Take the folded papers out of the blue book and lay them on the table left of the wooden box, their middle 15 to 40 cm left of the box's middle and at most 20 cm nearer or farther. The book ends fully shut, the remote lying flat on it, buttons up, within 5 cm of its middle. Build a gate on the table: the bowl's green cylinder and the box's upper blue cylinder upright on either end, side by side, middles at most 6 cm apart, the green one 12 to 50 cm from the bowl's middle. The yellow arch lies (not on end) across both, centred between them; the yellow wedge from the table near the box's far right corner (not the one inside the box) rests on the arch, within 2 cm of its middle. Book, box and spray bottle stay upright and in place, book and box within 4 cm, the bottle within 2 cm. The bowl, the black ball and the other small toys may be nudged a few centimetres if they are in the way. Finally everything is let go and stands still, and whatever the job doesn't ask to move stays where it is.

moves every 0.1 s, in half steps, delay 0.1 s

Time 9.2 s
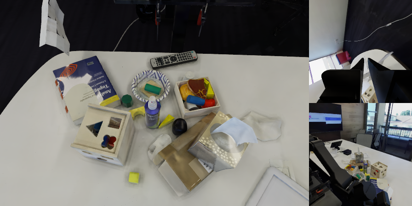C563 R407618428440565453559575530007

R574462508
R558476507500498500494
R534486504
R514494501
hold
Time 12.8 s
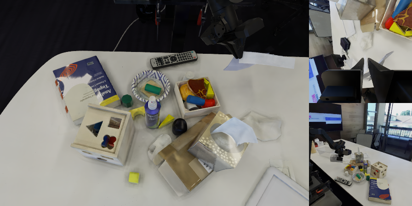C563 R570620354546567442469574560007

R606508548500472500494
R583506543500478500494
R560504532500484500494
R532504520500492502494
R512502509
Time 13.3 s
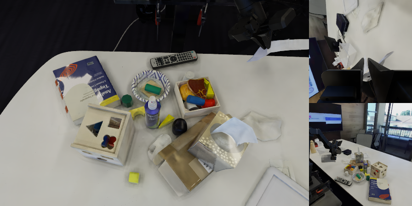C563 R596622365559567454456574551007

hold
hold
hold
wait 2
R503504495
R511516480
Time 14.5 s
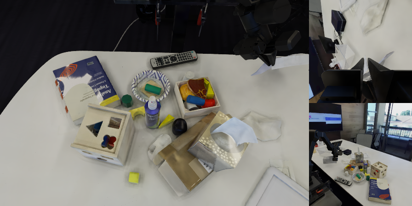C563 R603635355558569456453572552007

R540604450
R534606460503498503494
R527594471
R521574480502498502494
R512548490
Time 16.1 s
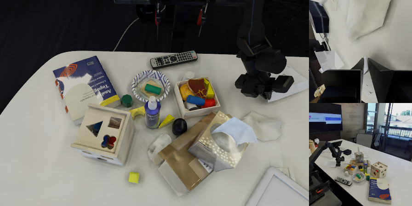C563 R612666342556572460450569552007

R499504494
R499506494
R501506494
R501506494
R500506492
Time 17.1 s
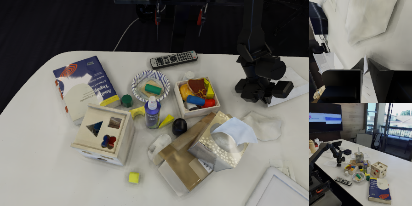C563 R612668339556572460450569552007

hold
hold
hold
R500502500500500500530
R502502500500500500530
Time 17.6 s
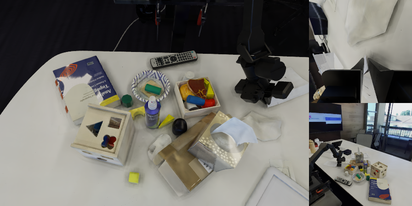C563 R612668339556572460450569552009

R500500500500500500526
hold
hold
hold
hold
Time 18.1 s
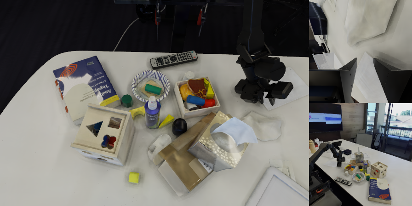C563 R612669339556572460450569552036

hold
hold
R491494496
R483490492
R481488492
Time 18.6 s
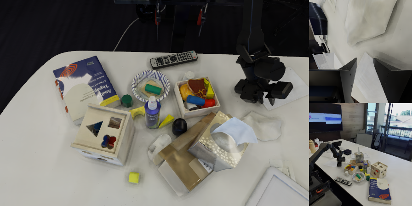C563 R611668338556572460450569552036

R485490493
R485492495
R487492495
R487492495
R491494496
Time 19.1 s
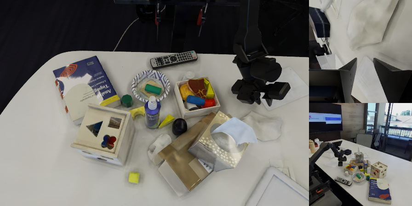C563 R608666337556572460450569552036

R492488500500500502510
R489478504500500502510
R485474505500500500506
R485474505
R491484502
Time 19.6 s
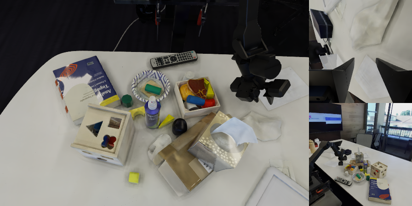C563 R605662337556572459449569552047

R498494502
hold
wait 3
R484496496502504500500
R447482488510512502500
R397466485520524504500
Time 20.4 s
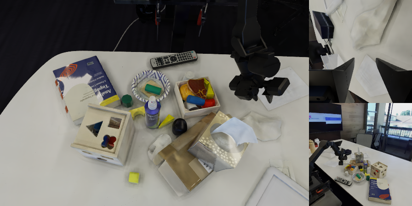C563 R602659337555573460450568554047

R351454487526534504500
R325444502530540503500
R318440518534542502500
R326438537535542500500
R350444546531538499500
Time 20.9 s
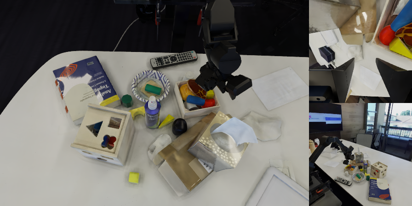C563 R563646337541584464470550581047

R387454546523530499500
R433472532515518499500
R474488515506508499500
R497496503
hold
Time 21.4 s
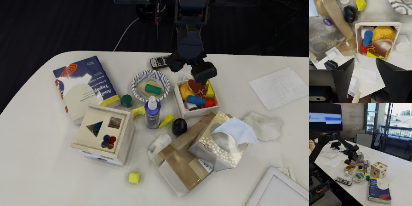C563 R544638345536588469486538591047

hold
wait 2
R478510499504506499500
R419534504517524496500
R351562516532544493500
R307580539543558489500
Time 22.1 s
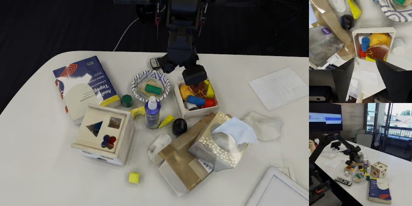C563 R534642345534590472496531595047

R306580559544560485500
R337568568538554484500
R398544551525536489500
R462518522511514496500
R495504503
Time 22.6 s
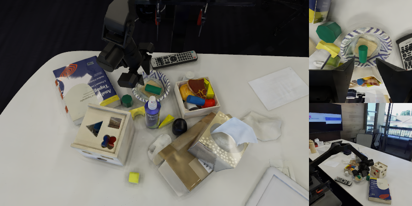C563 R497657358535593485537501593047

hold
hold
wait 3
R503510497498498498500
R510518494
R510522494499498496500
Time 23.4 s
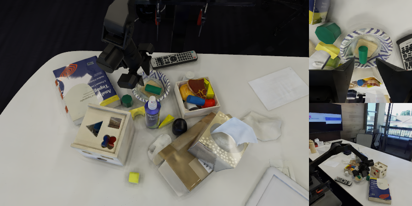C563 R497658358535593486538500593047

R510520494
R505516495498498498500
R505514497
R505514497
R507514497
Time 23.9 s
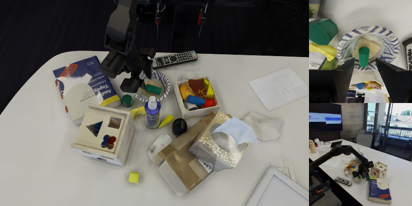C563 R499663357537592486536500593047

R507514497500498498500
R504512499
R502510498
R505510497
R503506497
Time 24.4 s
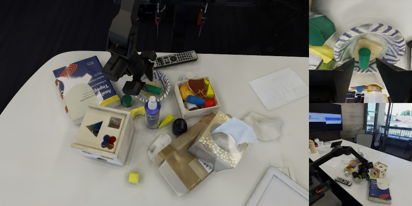C563 R500666356538591486535500593047

R502506498
R502508498
R502508498
R504510501
R504508499
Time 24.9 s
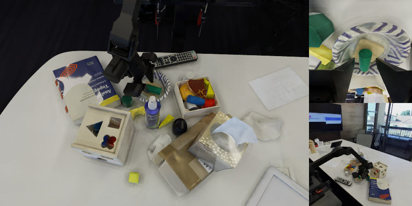C563 R501667356538591486535500594047

R504508499
R504510499
R504510499
R502508498
R502504498500500500460
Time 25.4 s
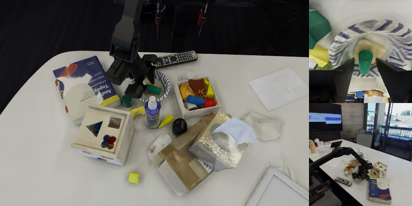C563 R502669356538591486535500594047

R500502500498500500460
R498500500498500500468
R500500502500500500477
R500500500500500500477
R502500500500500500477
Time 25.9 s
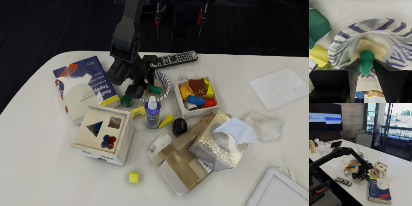C563 R502670355538591485535500594024

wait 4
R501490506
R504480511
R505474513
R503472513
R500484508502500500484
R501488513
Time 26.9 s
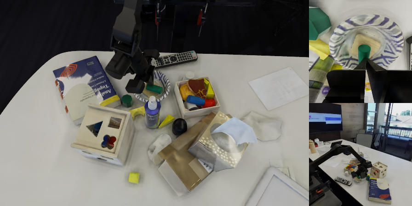C563 R503665357538591485535501594000

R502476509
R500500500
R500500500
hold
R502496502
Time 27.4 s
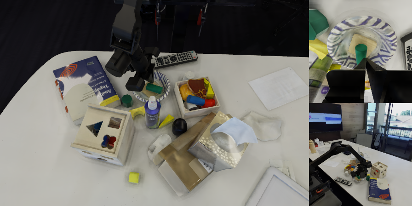C563 R503663359538591486536499593000

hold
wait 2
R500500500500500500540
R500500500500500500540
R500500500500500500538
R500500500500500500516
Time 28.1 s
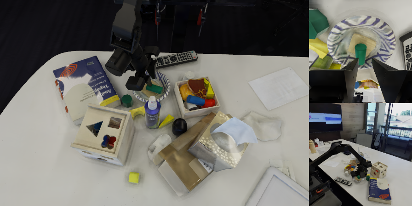C563 R503663359538591486536499593038

hold
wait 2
R499504496
R498510491
R496512489500500502500
R495512493
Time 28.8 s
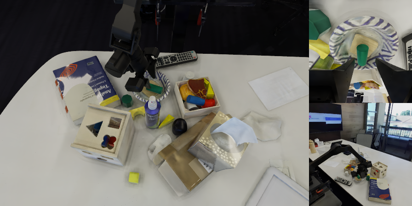C563 R503663358538591486536500593046

R497512493502502502500
R497510493
R497508495
R500508498
R502510500
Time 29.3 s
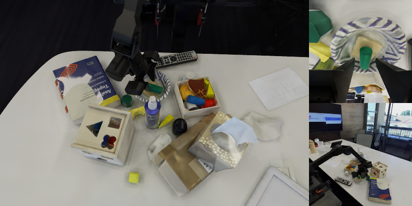C563 R502666357537592486536500593046

R504510499
R504510499
R504510499
R502510498
R502510500
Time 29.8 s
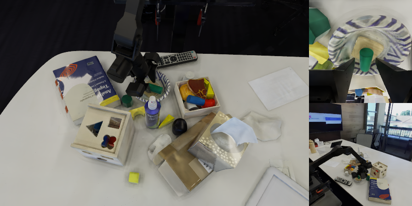C563 R503668356537592486536500593046

R504510501
R504508499
R504510499
R502506500500500500460
R500502502500500500460
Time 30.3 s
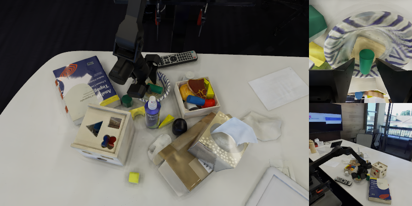C563 R504670356537592486536500593039

R500502502500500500469
R502502500500500500477
R500500500500500500477
R500502502500500500477
hold
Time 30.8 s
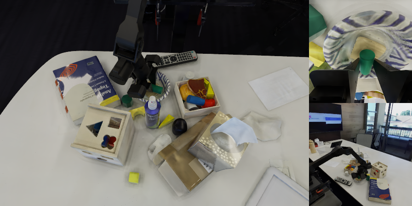C563 R504670356537592486536500593024

hold
hold
hold
R503490505
R504478511
R503472513
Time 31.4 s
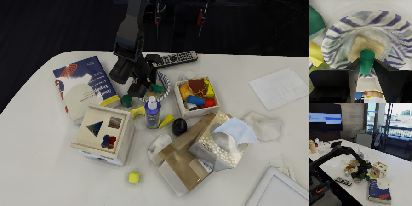C563 R504669357537592486536500593024

R503472513
R500482508
R502482509
R502478509
R503474513
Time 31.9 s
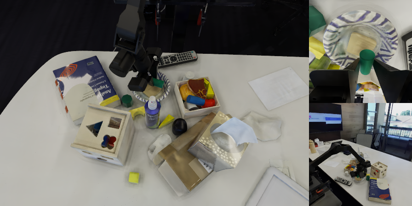C563 R505664360537592486536500593024

R503472513
R503472513
R503472513
R502478511
R502478511
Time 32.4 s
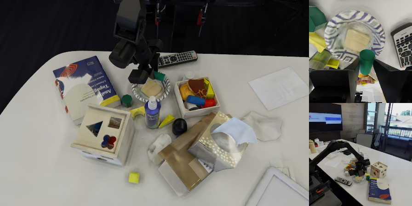C563 R506657363537592486536500593024

R504476511
R503472513
R503472513
R503472513
R503472513
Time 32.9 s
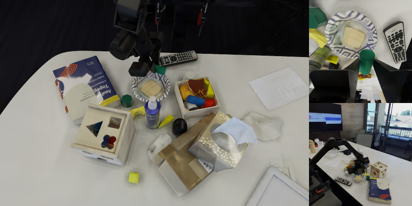C563 R507651366537592486536500593024

R504476511
R502478511
R502476511
R503474513
R503472513
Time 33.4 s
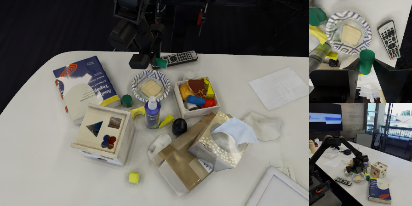C563 R508645369537592486536500593024

R503472515
R503472513
R502480509
R502480509
R504476511
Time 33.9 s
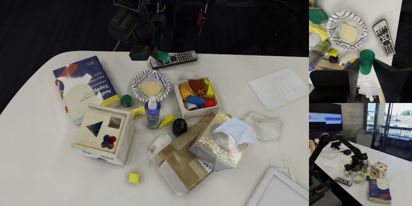C563 R508639371536592486536500593024

R505474513
R502484509
R499492504
hold
hold
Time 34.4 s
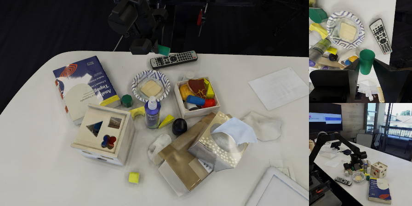C563 R509634374536592486536500593024

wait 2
R503502495500496502490
R510506482492484508490
R520510464482468518490
R536514449472454524490
R550512433464442531490
R562508424457432537490
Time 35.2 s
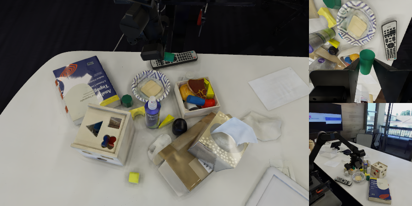C563 R513636367530594482517513598024

R576502417454428541490
R593494416451424544490
R602486420449424546490
R610480428449428544490
R614472438450434542490
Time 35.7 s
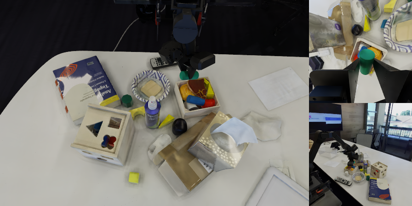C563 R533637348517590459448543574024

R609468451452442538490
R602468464457450535490
R588468475465460529490
R567474484473472521490
R537486492485484513490
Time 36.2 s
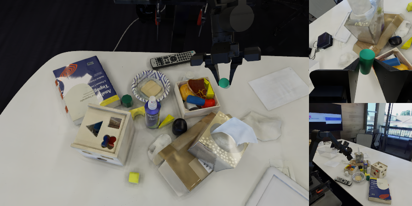C563 R560629335518573434409538517024

R513496497495494505490
hold
hold
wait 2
R504504499498500502490
R513514495495496503490
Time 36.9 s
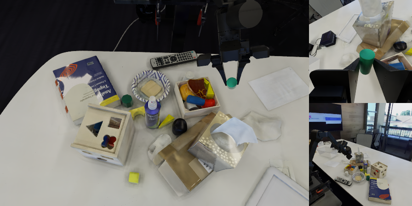C563 R564628334519570431407535511024

R527530490490490508490
R540542486485484511490
R552552489480482514490
R559560493478480516490
R564564500476478517490
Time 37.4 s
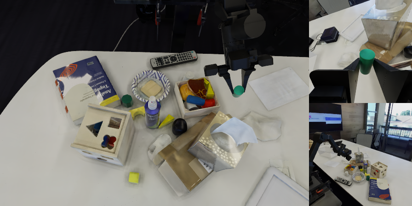C563 R572637332521564426404528496024

R566564507474478517490
R562564516472480516490
R558560523474480517490
R553554530476482517490
R542546530478486514490
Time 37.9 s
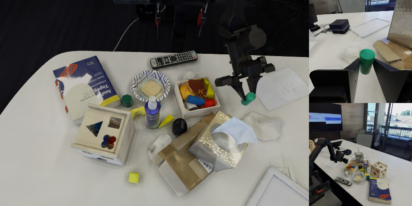C563 R588653335529549418404511473024

R534538530481488510490
R523526526486490507490
R511516515491494504490
R503506505
hold
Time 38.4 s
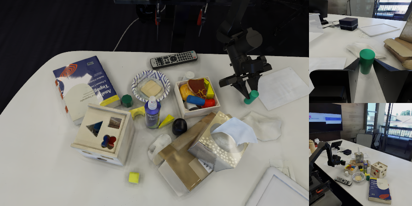C563 R595660341533541415407500464024

hold
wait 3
R500506502
R500510500
R500512500
R500510500
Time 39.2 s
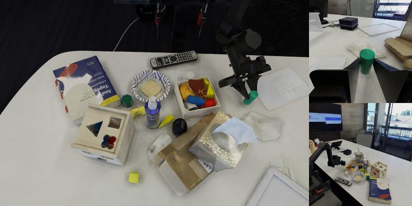C563 R595661341533541415407500464024

R500508502
R500508502
R500508500
R500508500502502502490
R500510502
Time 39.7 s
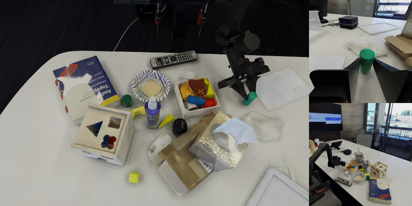C563 R594663341533541415407500464024

R500510502
R498510500
R500510500
R500510500
R498510500
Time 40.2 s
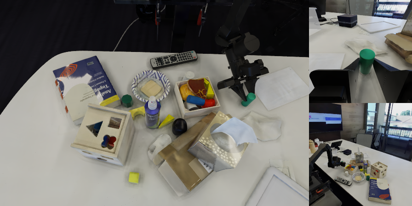C563 R594665341532542415406499465024

R500504500
hold
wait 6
R498502500500500500516
R500500500500500500516
R500500500500500500515
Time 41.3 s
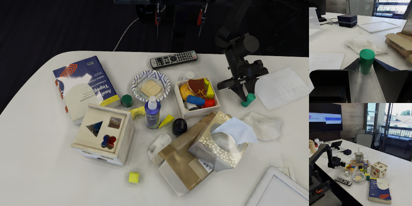C563 R594666341532541415406499465032

hold
hold
hold
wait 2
R496494509
R494486519
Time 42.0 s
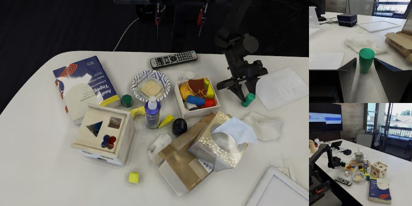C563 R594666341532541415406499465038

R492484525
R491480523
R492486519
R495480513
R496474509
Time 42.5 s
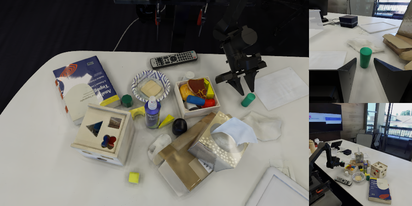C563 R592662346532541415407499464038

R496470509
R496474509
R497488505
R500496502
hold
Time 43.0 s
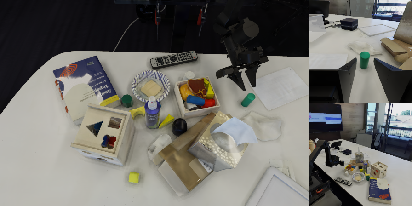C563 R592657348532541415407499464038

hold
R498500500502500500500
R493498494507504497500
R486496489512508492500
R479494485519510488500
R473490484524514485500
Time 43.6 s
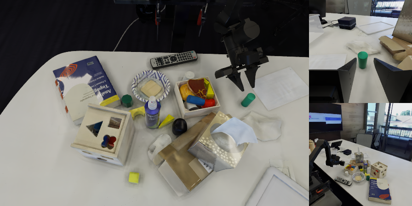C563 R590656347530545416405504468038

R469486485526518483500
R460484487529520482500
R455480490531522480500
R452478493533526479500
R451476499534528477500
